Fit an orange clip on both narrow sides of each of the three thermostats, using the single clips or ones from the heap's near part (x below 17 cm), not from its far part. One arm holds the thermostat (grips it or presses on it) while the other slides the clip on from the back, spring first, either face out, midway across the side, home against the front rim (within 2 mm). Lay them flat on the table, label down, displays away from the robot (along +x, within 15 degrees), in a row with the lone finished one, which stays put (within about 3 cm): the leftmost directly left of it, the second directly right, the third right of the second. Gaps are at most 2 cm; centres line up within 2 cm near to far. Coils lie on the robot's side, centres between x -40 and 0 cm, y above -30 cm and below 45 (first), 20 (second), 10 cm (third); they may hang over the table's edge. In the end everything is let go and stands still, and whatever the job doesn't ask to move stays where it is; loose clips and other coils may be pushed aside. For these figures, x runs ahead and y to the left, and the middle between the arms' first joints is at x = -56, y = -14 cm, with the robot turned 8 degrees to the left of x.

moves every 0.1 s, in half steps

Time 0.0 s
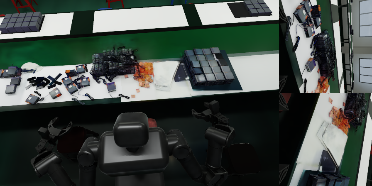C562 R596756360465557574590498544094e593761252 L375757343528527592596500471094e414764227

R500500500500500500460 L500500500500500500460
R500500500500500500460 L500500500500500500460
R500500500500500500460 L500500500500500500460
R500500500500500500465 L500500500500500500465
R500500500500500500481 L500500500500500500481
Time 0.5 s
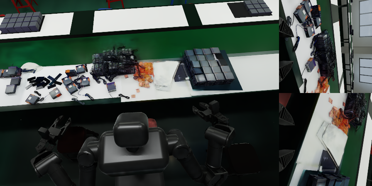C562 R596756360465557574590498544045e593761252 L375757343528527592596500471045e414764227

R500500500500500500490 L500500500500500500490
hold
hold
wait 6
L498502504500500498500e500504504
L493506520504496494500e495512514
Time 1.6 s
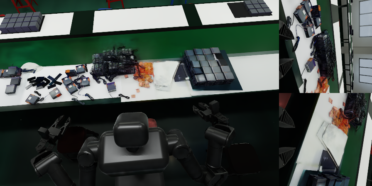C562 R596756360465557574590498544039e593761252 L374757343528526593596500472039e414765228

L486512539509494486500e492526530
L483516559511492481500e487538547
L479524583511490475500e484544563
L486530603512490471500e480548579
L495536624510492469500e479550595
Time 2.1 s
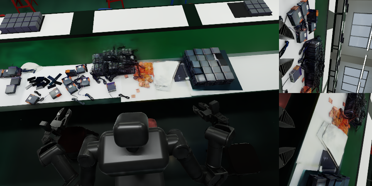C562 R596756360465557574590498544039e593761252 L369764363522513597596482480039e410774243

L510538643506496466500e478548611
L527540660502498468500e475540623
L544536673496500472500e477530631
L566534680491504477500e476518639
L582524681489506483500e476502641
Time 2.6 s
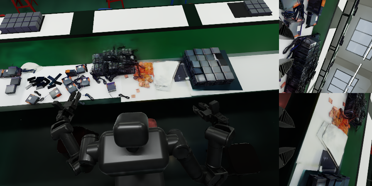C562 R596756360465557574590498544039e593761252 L378775406522512597590459485039e405781274

L590522673482508491500e476488641
L595516662478508501500e476474639
L588510645477506511500e479462631
L577506627477506517500e481450623
L556504607475502523500e482442613
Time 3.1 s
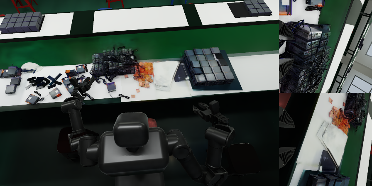C562 R596756360465557574590498544039e593761252 L398781443523534591592462491039e399773306

L533498588476498529500e482436599
L512492571480496531500e485434585
L491490556482492533500e486436571
L476488543484490531500e489438559
L468484532486492527500e489444547
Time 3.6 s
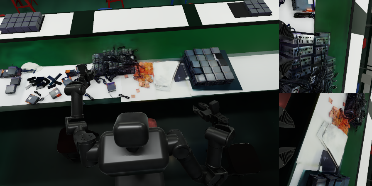C562 R596756360465557574590498544039e593761252 L397780458504553584599488502039e396759325

L467484522489492523500e492454536
L469484514493492520500e495466524
L482490507497496512500e497480512
L492498502e498492504
L496502500
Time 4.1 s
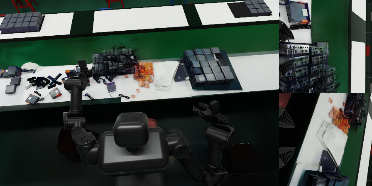C562 R596756360465557574590498544039e593761252 L392777460495557582600499507039e395752330

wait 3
R502500500e502498500
R506500502498498498500e510492503
R510498507496498496500e522482505
R515496511494496492500e533474510
R521496515493494490500e541464512
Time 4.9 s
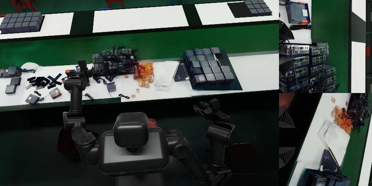C562 R598756362465560572589497546039e597758253 L392777460495557582600500507039e395752330

R525496519491494487500e549456519
R523494523489494487500e553448525
R524490529487492485500e558440531
R522490535487490483500e558432539
R520488543485488481500e557426549
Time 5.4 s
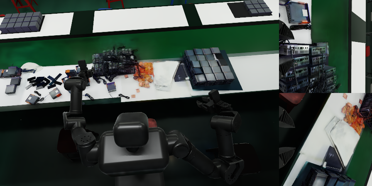C562 R604753370470573562584489554039e612741262 L392777460494557582600500507039e395752330

R513488551485486481500e555420561
R507488558485486481500e548418569
R496490564485486479500e540416580
R484492571485484479500e531416592
R472496575483482481500e520418603
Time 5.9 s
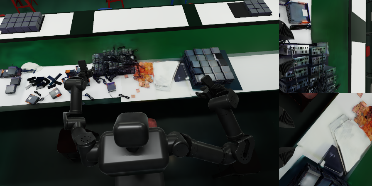C562 R603750387477585547572483567039e622720283 L392777460494557582600500507039e395752330

R461500580483480479500e508422613
R445508583485480479500e493428618
R429516582485478481500e479436623
R415524577483478483500e465448626
R404532575485476483500e451456627
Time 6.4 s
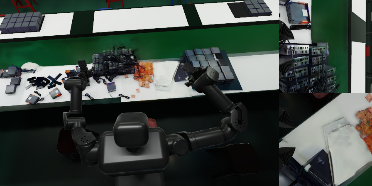C562 R585753408485594531554481582039e617704314 L392777460494557582600500507039e395752330

R390542568485476485500e439468623
R378550559485476487500e425480620
R367558549487476487500e415492613
R362562538487476489500e408502603
R356566524486476491500e403510593
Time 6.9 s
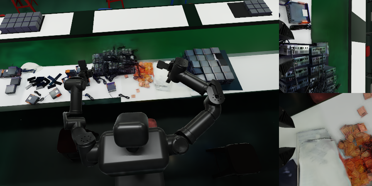C562 R551767421491598517532487594039e596700343 L392777460494557582600500507039e395752330

R355568512488476493500e399516580
R356568500488478493500e398522568
R360568488488480495500e397528556
R365566478490480497500e401530544
R373562471490482497500e406530535
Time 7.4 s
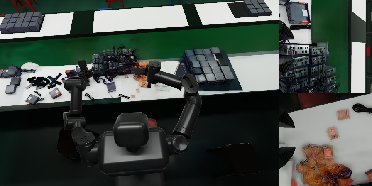C562 R514784419494600506512495599039e571706358 L392777460494557582600500507039e395752330

R382554465490482497500e412530525
R394548464492484500500e421530518
R408542465494486500500e433526510
R424536468494490500500e444522507
R438528470496492502500e456516504
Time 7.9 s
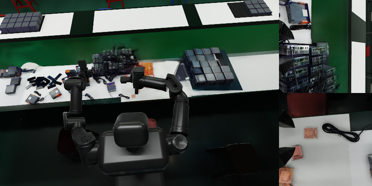C562 R490795410494600499500501600039e553712362 L392777460494557582600500507039e395752330

R457518480496494502500e470512500
R477510489e482508501
R490504495e492504500
hold
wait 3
R498502500 L500504506
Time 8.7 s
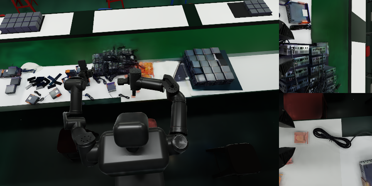C562 R485797408494600497498503600039e549713363 L391777460494557582600500507039e395752330

R498504500 L501508510498498500500
R500508500 L503512516
R500510500 L505514522
R500510502502500500500 L503518522
R500510502 L505518522496500500500
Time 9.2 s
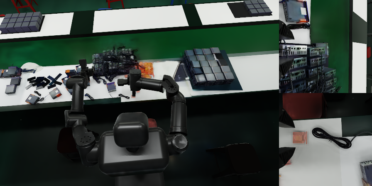C562 R485799408494600498498502600039e549715363 L391781465493558581600500508039e397749334

R500510500 L505516522
R500510500 L505510524
R500510502 L501512524
R498510502 L501512526
R500510502502500500500 L501512522
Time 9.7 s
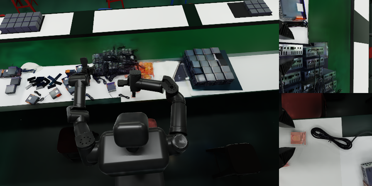C562 R485801408494600497498502600039e548716362 L391784471493559581600500508039e401745339

R500510502 L503514518
R500510500 L501512510
R500510502502500500500 L504510506
R500510502 L502514504
R500510502 L504518500
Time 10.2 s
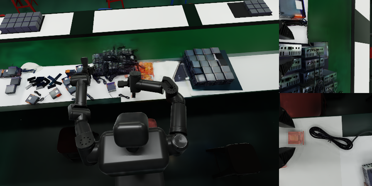C562 R485804407494600499498501600039e548718362 L391787474493559581600500509039e404743341

R500510502 L504516498
R500510502502500500500 L504512498
R500508502e506514498 L498508500500500496500
R500506500 L490508497500500494500
R500508498 L486508495498500492500
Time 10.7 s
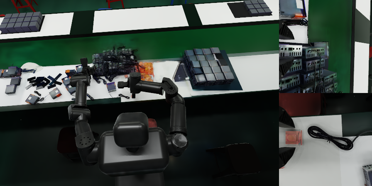C562 R485806407493600499498501600039e548721362 L390788474495558581600497508039e404743341

R502504502 L490508495
R502506502 L490510497498498494500
R502508504 L492508498501500490500
R502506502 L496504500500500492500
R500504504 L496506500500500494500
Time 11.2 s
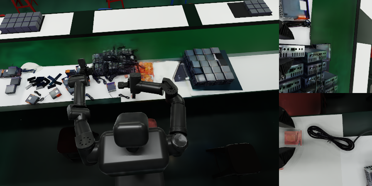C562 R485807407493600499498501600039e548721362 L388790473498559581599492509039e403742342

R500506502 L498508500500500492500
R500508502 L498508500500500494500
R500506502 L500508500500500494500
R500506502 L502508500500500494500
R500506502 L502508498
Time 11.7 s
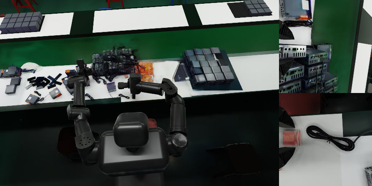C562 R485809407493600499498501600039e548722362 L387792473501558581599487509039e403741342

R502504502 L502506500500500496500
R502504504 L502506500
R502504504 L502508498500500496500
R502504502 L504506500
R500504502 L504506500
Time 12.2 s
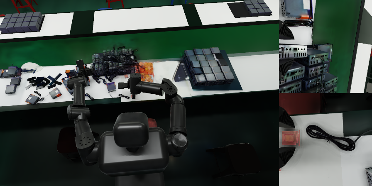C562 R485810407493600499498501600039e548723362 L387793473502558582598485509039e404741342

R500504502 L504504498
R500504502 L504500500500500498492
R500504502 L506500500500500500492
R500504502 L508500500500500500494
Re504510498 L510500501498502500494
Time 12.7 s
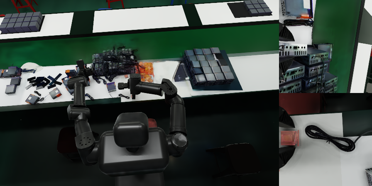C562 R484810408493600499498500600039e548723362 L387793473502558581598485509031e404741342

Re506510498 L510500501
R500502498500500502461 L506500500500500500469
R502502500500500500461 L504502498500500500471
R504504502502500500472 L504502498500500500473
R504504502500500500474 L502502498500500498473
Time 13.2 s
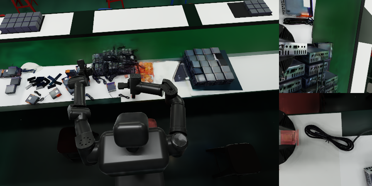C562 R484810408492600500498500600027e548724362 L388792473501558581599485509027e404741342

R504504500500500498474 L502502500500500498473
R504504500500500498474
R504504500
R504504500
R504504500
R504504500
R504504500
R504504500
R504504500
R504504500
R504504500 L498492498
R504504500 L498484496
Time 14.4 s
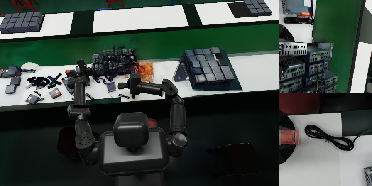C562 R484810408493600500498500600027e548724362 L389792473502558581598484509027e404741342

R504504500 L496474494
R504504500 L494464496504500504490
R504504500 L496458498506500504490
R504504500 L498460496
R504504500 L496466498504500502490
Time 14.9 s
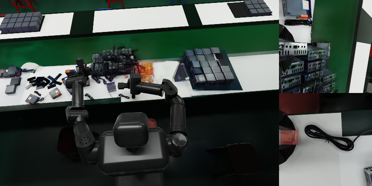C562 R484810408493600500498500600027e548724362 L389787471501558581599486509027e401744339

R504504500 L496464498506500504490
R504504500 L498462494506500504490
R504504500 L498460494506500504490
R504504500 L498460494506500504490
R504504500 L500460494506500504490
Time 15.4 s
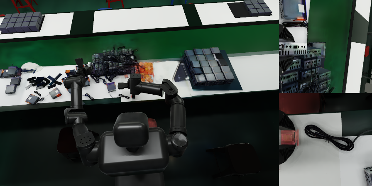C562 R484810408493600500498500600027e548724362 L389780469499556583599489509027e398746336

R504504500 L498460494506500506490
R504504500 L498462494506500504490
R504504500 L498464494506500504490
R504504500 L498462492506500504490
R504504500 L500460492506500504490
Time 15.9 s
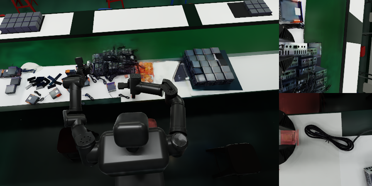C562 R484810408493600500498500600027e548724362 L389773466497554584599493508027e396748333

R504504500 L498460494508500506490
R504504500 L498460494508500506490
R504504500 L498462492506500504490
R504504500 L498460492506500504490
R504502500 L500462492508500504490
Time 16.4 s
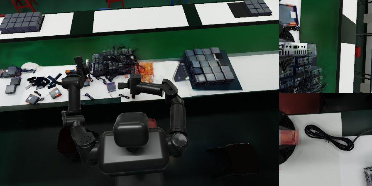C562 R484810408493600500498500600027e548724362 L389766464495550586600496508027e394750331

R504498500 L505462490510500505490
R504496500 L505464488510500503490
R504494500 L505464490510502503490
R502484500 L506472492512502501490
R502474500 L510478493516502499490
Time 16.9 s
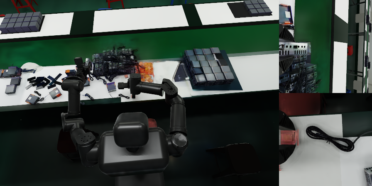C562 R484809407493600499498500600027e548723362 L391760462495544590600497507027e393753328

R502468500 L512484493516502499490
R500476500 L508488494510500501490
R500476500 L506488496508500498490
R500472498502498500490 L508484496512502497490
R500468500 L512486495512502497490
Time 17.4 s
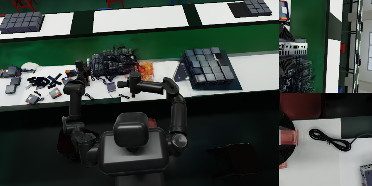C562 R484802406493600500497500600027e550719362 L394760460497535594600494505027e393758323

R500468496502498502490 L512490495512502497490
R502478498 L506486498508500498490
R504482502508488502490 L512488495512502497490
R506482504514480503490 L521484491518502493490
R508486506518472505490 L525492489519502491490
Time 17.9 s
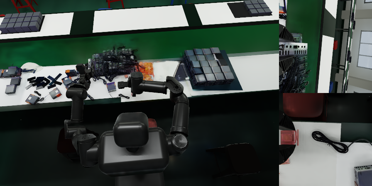C562 R485797406491600504489495599027e555716362 L398759459499526596599490503027e394763318

R506492506520468505490 L525490489519502491490
R510494505520468501490 L523488489519502489490
R508494504518468501490 L523488487519502487490
R508492504518468501490 L523488487517502487490
R508492506520468499490 L523488487517502487490
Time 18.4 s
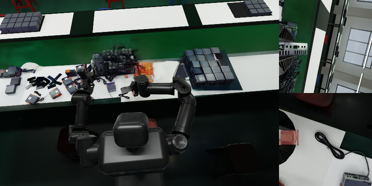C562 R486795407484597519459476588027e567713360 L405759456504510599597477499027e399771311

R506490504520468497490 L525488489517502487490
R506490504520468495490 L525490489515500487490
R506490504520468495490 L523488489513500485490
R506490504518468493490 L523486487513502485490
R508488504519468491490 L523484487513502483490
